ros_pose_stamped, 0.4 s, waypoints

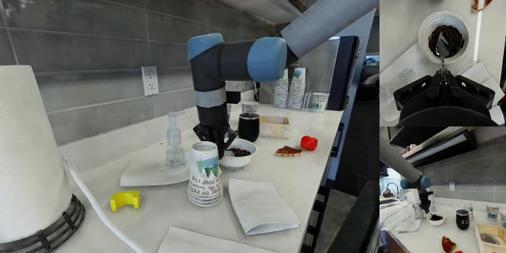R 408 196 79, 5 -20 -98, -96 -28 1, 10. Camera 74 542 316, 76 -57 -31, -61 -79 -4
pose: {position: {x: 0.4081, y: 0.1964, z: 0.0787}, orientation: {x: 0.797, y: -0.594, z: 0.082, w: 0.065}}
gripper: {position: 0.0100}

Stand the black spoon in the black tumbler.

pose: {position: {x: 0.4171, y: 0.1812, z: 0.1454}, orientation: {x: 0.797, y: -0.594, z: 0.082, w: 0.065}}
gripper: {position: 0.0000}
